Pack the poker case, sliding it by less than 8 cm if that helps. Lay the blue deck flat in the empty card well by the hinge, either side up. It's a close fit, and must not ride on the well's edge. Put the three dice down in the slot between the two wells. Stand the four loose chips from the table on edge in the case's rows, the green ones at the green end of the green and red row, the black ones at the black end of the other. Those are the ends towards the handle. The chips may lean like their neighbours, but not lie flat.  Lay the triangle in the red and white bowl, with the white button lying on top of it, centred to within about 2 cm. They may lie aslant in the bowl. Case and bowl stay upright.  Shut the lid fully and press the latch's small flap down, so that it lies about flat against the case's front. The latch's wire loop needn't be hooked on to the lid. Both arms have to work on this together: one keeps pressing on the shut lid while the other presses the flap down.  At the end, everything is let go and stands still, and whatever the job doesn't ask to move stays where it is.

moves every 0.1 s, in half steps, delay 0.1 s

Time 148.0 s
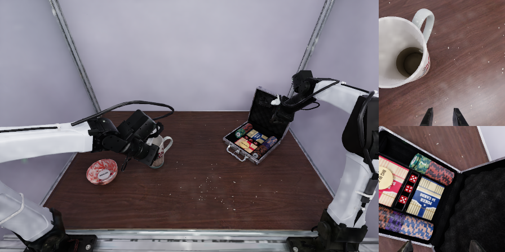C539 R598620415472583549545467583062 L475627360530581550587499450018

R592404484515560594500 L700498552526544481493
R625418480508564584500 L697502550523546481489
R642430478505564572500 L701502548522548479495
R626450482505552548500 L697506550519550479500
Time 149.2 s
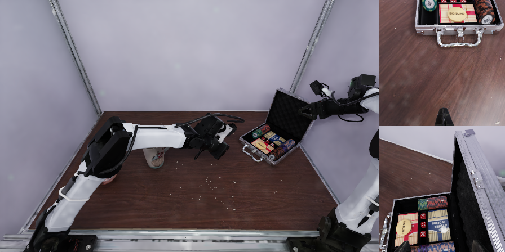C539 R625608410457558569587506549065 L541640383564566540554499416000

R500478500508500500500 L503492509
R499484501506498500500 L503492506
R497494500 L503492506
L503492506
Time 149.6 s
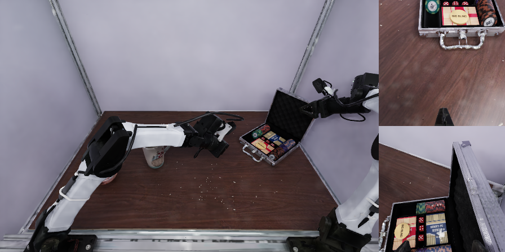C539 R625605410457554572587504549065 L541640383564566540553500415000

R497504500 L501492507
R499504499 L501496507
R499504499 L498500507
R497504500 L498502504
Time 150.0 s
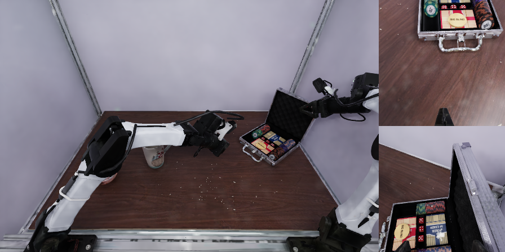C539 R625605410457554572587504549065 L542639384565565540552500415000

R497504500 L499504501
R499504499
R499504499
R499504499
R499504499
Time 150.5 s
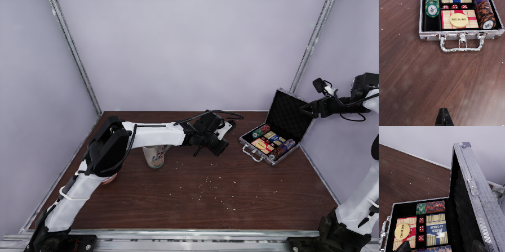C539 R625605410457554572587504549065 L541639384565565540553500415000

hold
hold
hold
hold
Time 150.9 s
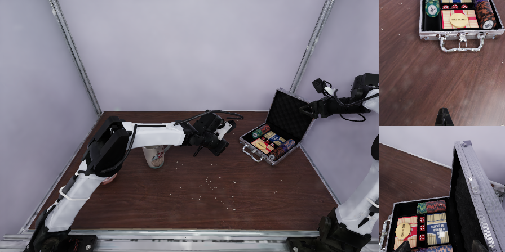C539 R625605410457555572587504549065 L541639384565565540553500415000

R487498501501504499500 L489494491500500497500
R477496500501508499500 L479486484503500494500
R441508487496510498500 L457484469503500494500
R410520475490514498500 L439462459504500493500
R376548469469512491494 L436426456509500486500
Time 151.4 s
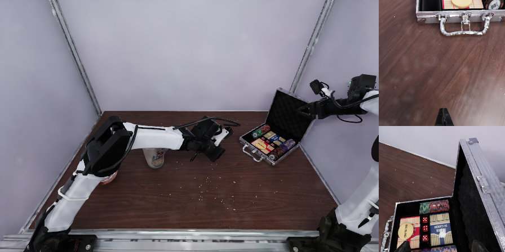C539 R620607409456556571587506549065 L536647381561570537552500415000

R362572471452510485494 L439406459510500482500
R367602486437508472478 L447416465510500482500
R377630490424506462482 L450440468507500487500
R399646513428502447479 L469460480506500492500
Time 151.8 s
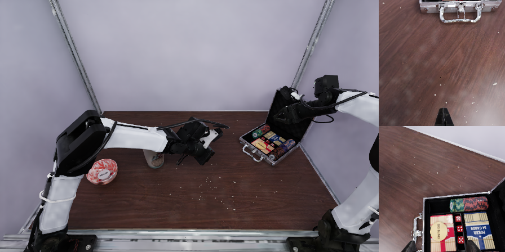C539 R594614405456570556584510554048 L525641374563568538552500415000

R415652526432500438489 L482472490504500493500
R436646531452498441493 L496470498506500492500
R451630533467498448500 L497470500506500492500
R480602517481502463500 L496470498504500493500
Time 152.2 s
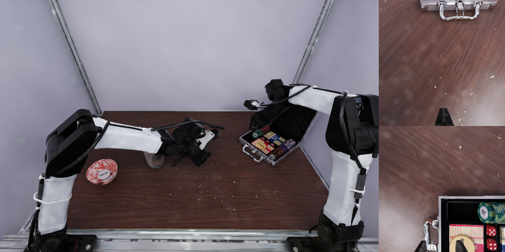C539 R574636411471591528580507559032 L523640372563568538552500415000

R497574511492504477500 L496470498504500493500
R511540506497508486500 L496472498504500493500
R514520506502508490500 L499474501503500494500
R514516503500510492500 L501484501
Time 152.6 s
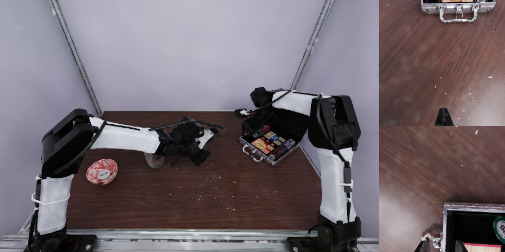C539 R570646412478595522579504562032 L522637372564566539552500415000

R516518502500510492500
R514518500499508490500 L500504503
R514518500499508490500 L500504503
R513516499499508493500 L500504503
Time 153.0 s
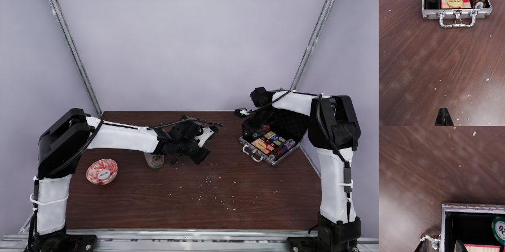C539 R571646413479595523579503561032 L522636372565565540552500415000

R510514499497506494500 L501504501
R506512497 L501504499
R501506501 L501504499
L501504499
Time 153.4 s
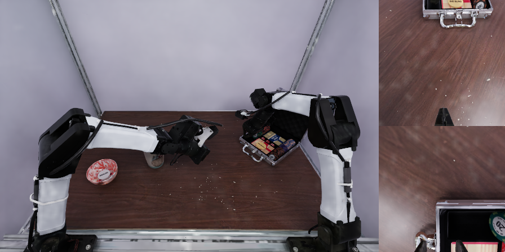C539 R572648413483596523581501558032 L522636372565565540552499415000

L501504499
R497496500 L501504499
R497494500 L501504499
R497494500 L501504499
R497494500 L501504499
R497494500 L501504499
R499496501 L501504499
R499496501 L500506500
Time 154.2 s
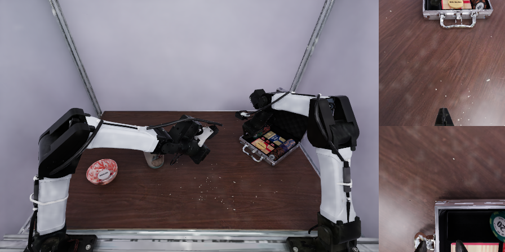C539 R572648413483596522582501558032 L522635372565564540552499415000

R499496501 L500506500
R499496501 L499506499
R499496501 L500506500
R499496501 L500506500
R499496501 L500506500
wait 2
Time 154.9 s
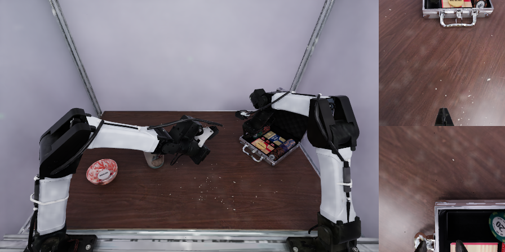C539 R572648413483596523582501558032 L522636372565565539552499415000

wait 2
R494512506503500500500
R493524513504500502500
R491536514
R494548511
R497556503
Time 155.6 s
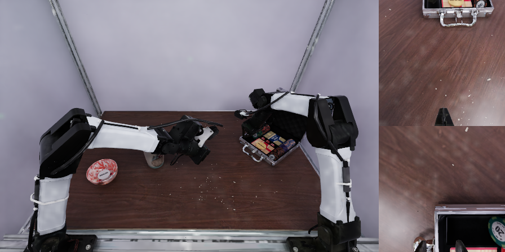C539 R571649414483595525581500558032 L522636372565565539552499415000

R500556497
R502554493497500500500
R500552492497500500500
R500542492
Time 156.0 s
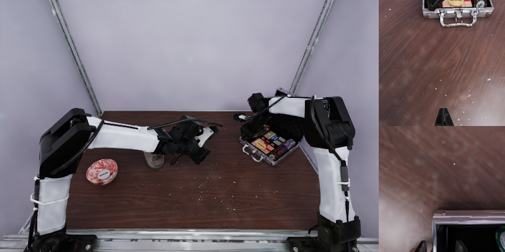C539 R571654415483595524581500558032 L522636372565565539552499415000

R500534492
R500524494
R500522494
R500522492
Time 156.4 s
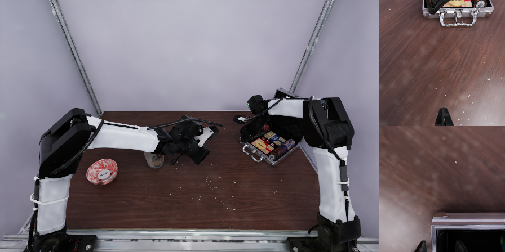C539 R571656414483595524581500558032 L522636372565565539552499415000

R500522492
R500520492
R500512497
R500506500
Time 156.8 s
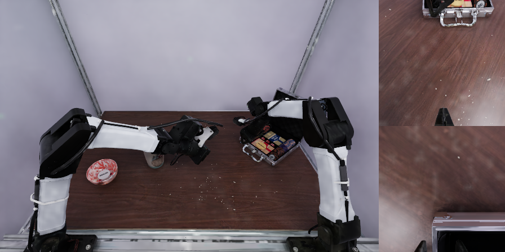C539 R572658413483596523581500558032 L522636372565565539552499415000

hold
hold
R500500497497500500474
R500500497497500500474
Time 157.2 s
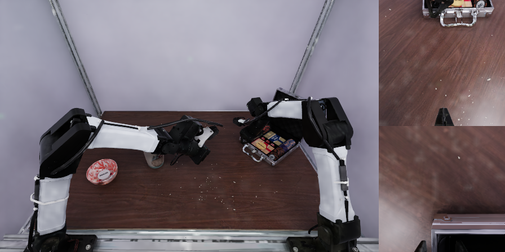C539 R571659414483596524581500558027 L522636372565565539552499415000

R500498497497500500484
R501498499499500501495
R501498499499500501495
R500500497499500501495
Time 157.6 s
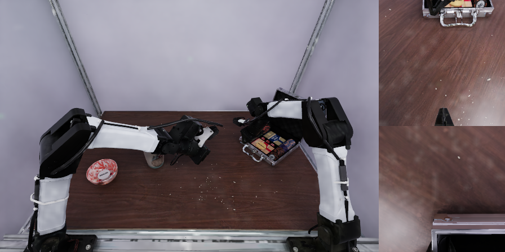C539 R571659414483596524581500558013 L522636372565565539552499415000

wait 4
R492500497
R480498497497502500490
R463498494
R448498492
R431498489
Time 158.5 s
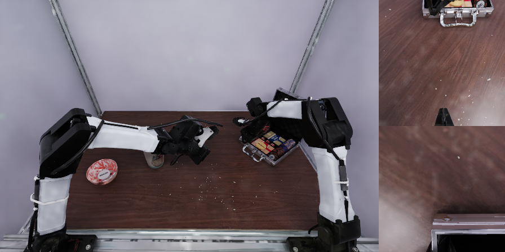C539 R571659414484596523582500558013 L522636372565565539552499415000

R415498484
R404498481
R500500500500500500490
R500500500
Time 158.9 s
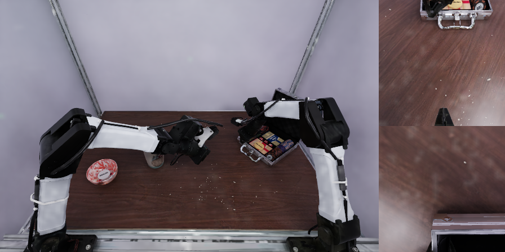C539 R568659414485596523583500556013 L522636372565565539552499415000

R504500499
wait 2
R499496496500498500505
R496490493
R490486493
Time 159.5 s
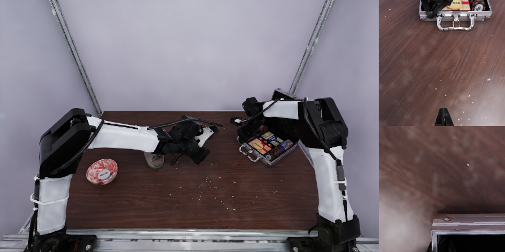C539 R568659414485596523583500556013 L522636372565565539552499415000

R486482494
R478482494
R469480494
R458480493
R448480492
R438480490
R431480489
R427480490
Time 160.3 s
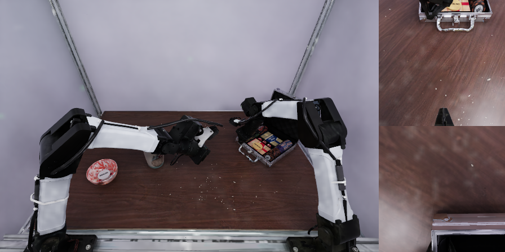C539 R566659413486596522583499556013 L522636372565565539552499415000

R427480490
R429480493504498504500
R429480496504498504500
R429480496506498506500
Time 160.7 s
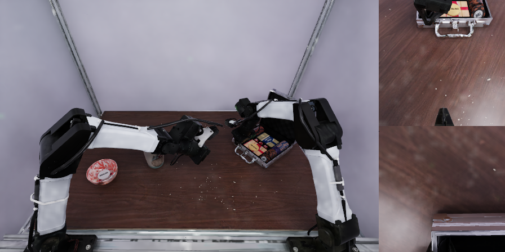C539 R561659411487597521583499556013 L522636372565565539552499415000

R425478497506498506500
R422478497507498507500
R419478497505496509500
R418478498505496509500
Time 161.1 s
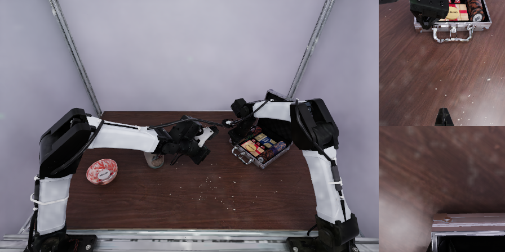C539 R557659410488597520582499557013 L522636372565565539552499415000

R417478500507496510500
R417478500508496509500
R415478498508496509500
R414478500510496510500
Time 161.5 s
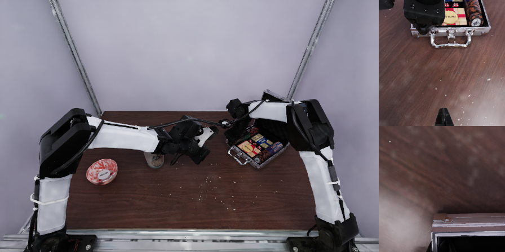C539 R553659409488597519582499557013 L522636372565565539552499415000

R414478500510496510500
R414478500508496511500
R414478502508496511500
R500500500500500500500
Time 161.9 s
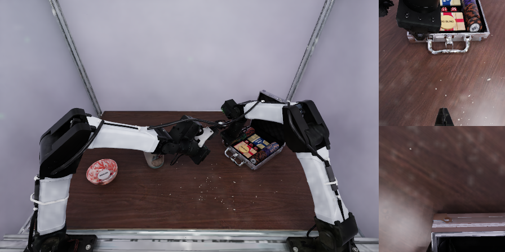C539 R548659408489598519582498557013 L522636372565565539552499415000

R500500500
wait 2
R494496494500500500500
R489490491499500499500
R482484490
R475478491
R465476495
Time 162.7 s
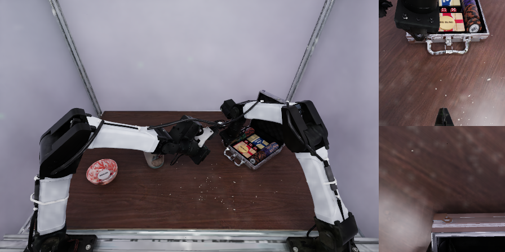C539 R548659408489598518582499557013 L522636372565565539552499415000

R458476493
R452476493
R446476490
R442476489
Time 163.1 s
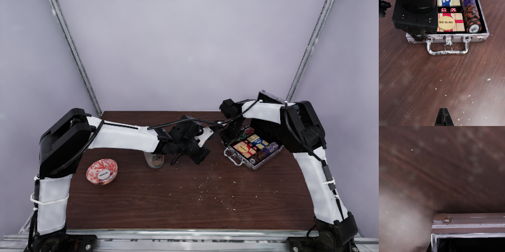C539 R547659408491598516582499557013 L522636372565565539552499415000

R438476490506500503500
R438476490507500504500
R437476492507500504500
R435474496507500507500
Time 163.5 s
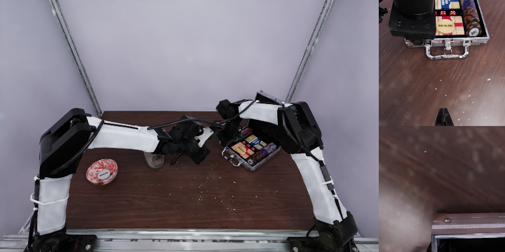C539 R544659406492598515582498557013 L522636372565565539552499415000

R432474499507500507500
R439474500508500509500
R443474502508500509500
R449474502510500507500
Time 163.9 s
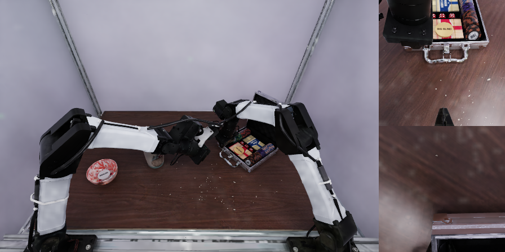C539 R542659406493599515582498557013 L522636372565565539552499415000

R450474503508500509500
R452474505508500509500
R450474503508500509500
R455474505508500509500
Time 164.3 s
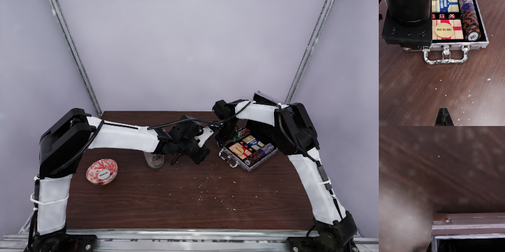C539 R541659405493599515582498557013 L522636372565565539552499415000

R460474505510500510500
R467476509508500509500
R477476514510500507500
R487476518510502507500
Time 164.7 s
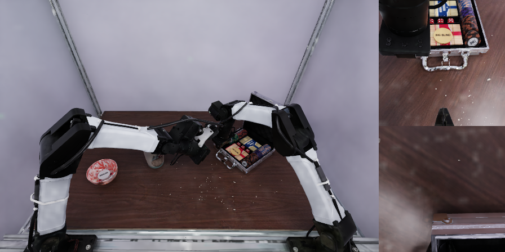C539 R537659403492599514581498558013 L522636372565565539552499415000

R495476521510502507500
R500476523510502507500
R500478523510502507500
R502478526508502506500
R508478528508500506500
R512480533508500506500
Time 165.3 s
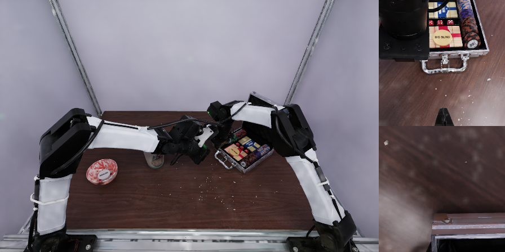C539 R536659403492599514581498558013 L522636372565565539552499415000

R518480536508500506500
R520482539508500503500
R522484540510498502500
R526486542510498502500
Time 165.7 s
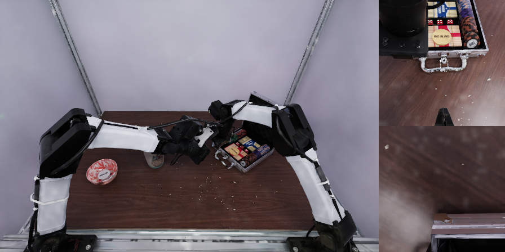C539 R536658404489598514582501557013 L522636372565565539552499415000

R530490543510498499500
R530492540510496496500
R530492537510496496500
R528496535511496495500
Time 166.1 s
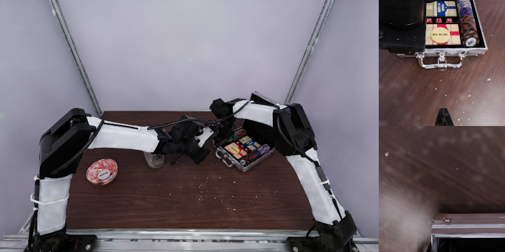C539 R536657405487598514583503556013 L522636372565565539552499415000

R528496532510494493500
R528498532510494493500
R528496532510494493500
R528498532510494493500
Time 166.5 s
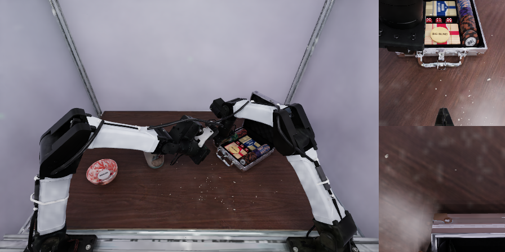C539 R536657406486598514583504555013 L522636372565565539552499415000

R526498527510494493500
R522500523509492492500
R518500516509492492500
R511500509506492492500
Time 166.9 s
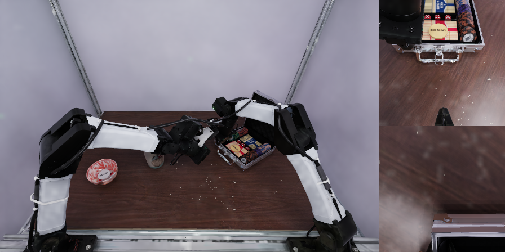C539 R538657409486598516583503555013 L522636372565565539552499415000

R506500503504494493500
R501498499503496494500
R499498499503498494500
R499496499
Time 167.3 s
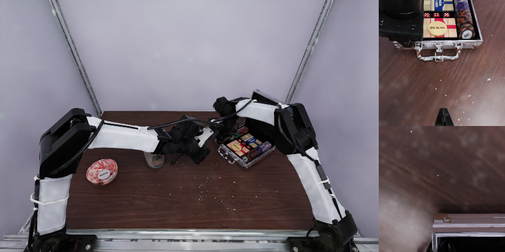C539 R540657409487598517582501558013 L522636372565565539552499415000

R499496499
R499496499
R500496500
R503496500
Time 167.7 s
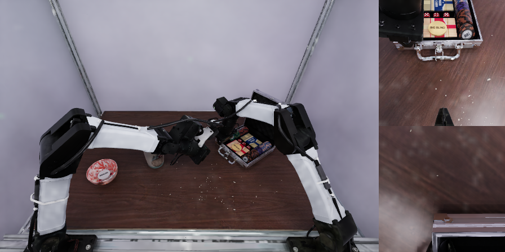C539 R540657410487598517582500558013 L522636372565565539552499415000

R503496500
R503496500
R503496500
R503496500
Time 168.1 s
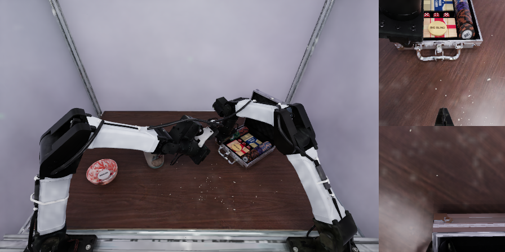C539 R540657410488598517581499558013 L522636372565565539552499415000

R503496500
R500496500
R500496500
R499498499
R497502500
R496504498
R496508498
R496510498
R496514498
R496516496
R496520496
R496520496
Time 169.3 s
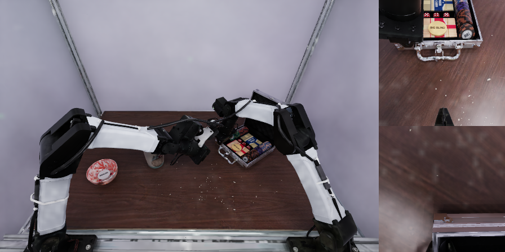C539 R540657410489598518581499558013 L522636372565565539552499415000

R496520496
R496520496
R496520496
R496518496
R497514494
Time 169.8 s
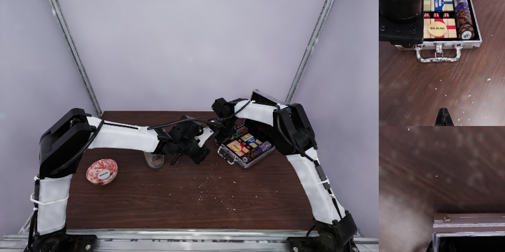C539 R540658410491598519581496558013 L522636372565565539552499415000

R495508491496502507500
R493510493496502507500
R493510493496500507500
R492508491494500506500
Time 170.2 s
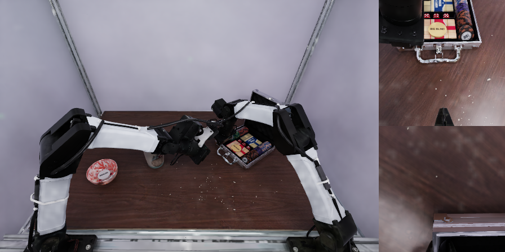C539 R540659410491598520581496558013 L522636372565565539552499415000

R492508491494500506500
R492508491494500506500
R492508491494500506500
R493508493496500504517
R493508493496500504517
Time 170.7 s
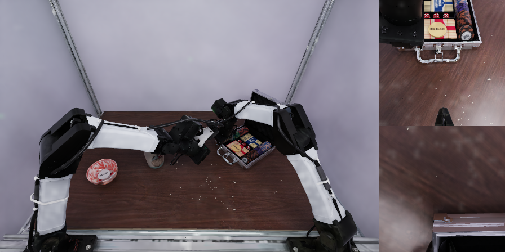C539 R539659410490597521581496558015 L522636372565565539552499415000

R497510489494500503514
R508514479489502497500
R509514478489502497500
R508514479489502497500
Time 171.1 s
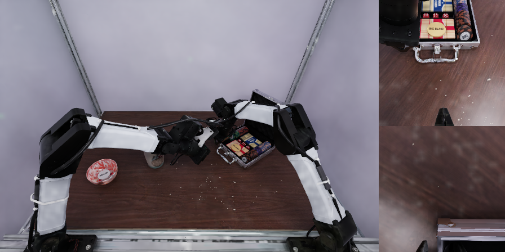C539 R538658412487596523581497558030 L522636372565565539552499415000

R515496472485500495500
R521478464480500491500
R529436467483500497500
R534396475489500500500
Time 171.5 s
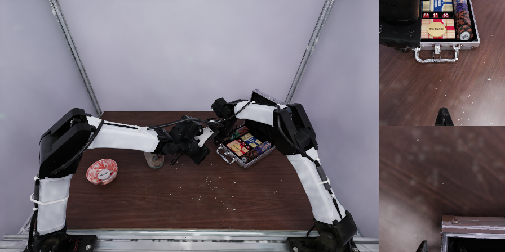C539 R537658410486597521581499559030 L522636372565565539552499415000

R561356480498504513500
R584326483507504524500
R614316477512506530506
R629326470513506531506
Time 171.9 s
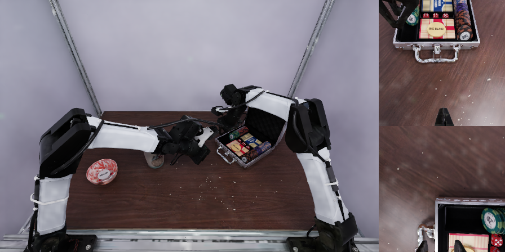C539 R544637411477594524582506557031 L522636372565565539552499415000

R634354463514504529514 L508504509499500501500
R628378463514500529510 L514510517498500504500
R628390466519498526518 L526512530497498506500
R629392470526496525512 L536516543496498507500
